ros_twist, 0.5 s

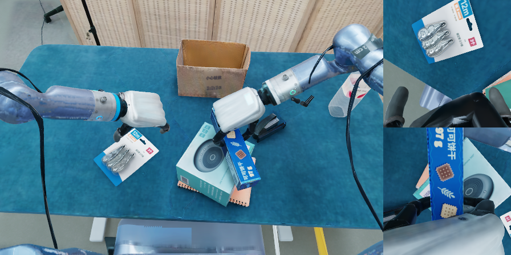R 326 -87 163, -16 -6 -99, -31 95 -1, 40, tips 11 94 115, 2 127 141, -8 83 87, -26 81 81, -40 82 67. L 333 143 164, -22 22 -95, 42 -86 -29, 99, tips 20 73 130, 31 162 133, 33 87 88, 41 86 64, 54 83 51. Camera 0 0 697, 56 2 -83, 6 -100 1

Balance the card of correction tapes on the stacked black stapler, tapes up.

right_twist: {linear: {x: -0.004, y: 0.061, z: -0.048}, angular: {x: 0.00, y: 0.00, z: 0.16}}
right_gripper: {position: 0.000}
right_thumb: {thumb_x: 0.000, thumb_y: 0.000, thumb_z: 0.000}
right_index: {index_x: 0.000, index_y: 0.000, index_z: 0.000}
right_middle: {middle_x: 0.000, middle_y: 0.000, middle_z: 0.000}
right_ring: {ring_x: 0.000, ring_y: 0.000, ring_z: 0.000}
right_little: {little_x: 0.000, little_y: 0.000, little_z: 0.000}
left_twist: {linear: {x: 0.009, y: 0.088, z: -0.076}, angular: {x: -0.24, y: -0.16, z: 0.40}}
left_gripper: {position: 0.103}
left_thumb: {thumb_x: 0.000, thumb_y: 0.000, thumb_z: 0.000}
left_index: {index_x: 0.000, index_y: 0.000, index_z: 0.000}
left_middle: {middle_x: 0.000, middle_y: 0.000, middle_z: 0.000}
left_ring: {ring_x: 0.000, ring_y: 0.000, ring_z: 0.000}
left_little: {little_x: 0.000, little_y: 0.000, little_z: 0.000}
